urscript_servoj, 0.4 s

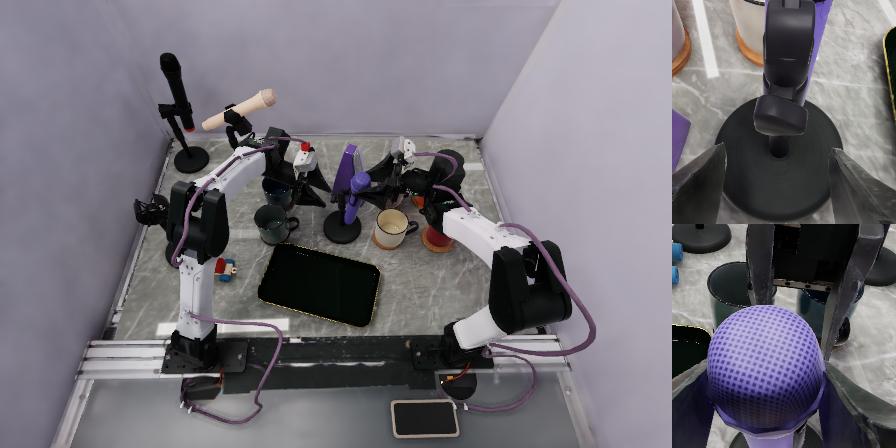R joints 11 89 52 36 -68 -2, 347 -78 255, 19 98 0, 98 -19 6, 50. L joints -20 128 108 -55 75 73, 390 10 154, -26 -93 -24, -96 26 1, 51. Camera -124 7 858, 51 -3 -86, -2 -100 2
servoj([0.1982, 1.5539, 0.9158, 0.6335, -1.1883, -0.0416]) # right
rq_move(112) # right
servoj([-0.3491, 2.2256, 1.8770, -0.9618, 1.3144, 1.2718]) # left
rq_move(108) # left

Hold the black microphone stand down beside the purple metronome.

servoj([0.1986, 1.5611, 0.9169, 0.5932, -1.1879, -0.0497]) # right
rq_move(233) # right
servoj([-0.4125, 2.2034, 1.7611, -0.6156, 1.2799, 0.9972]) # left
rq_move(107) # left
